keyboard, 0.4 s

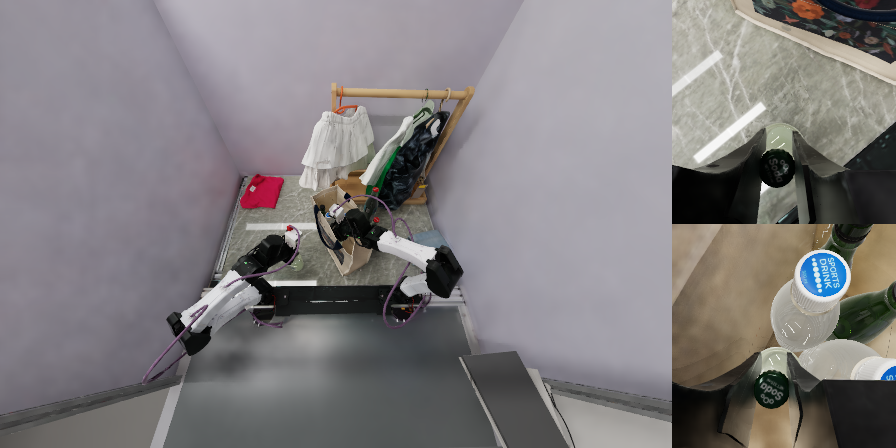R 7 799 434, -70 53 47, 55 -1 84, 26. L -162 806 338, 48 61 63, 79 0 -61, 26. Camera 957, 2 86 51, 100 -2 0

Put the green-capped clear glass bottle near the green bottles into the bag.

R> a2 r5 w2 i1 j1 z17 L> d10 r52 s1 e3 x26
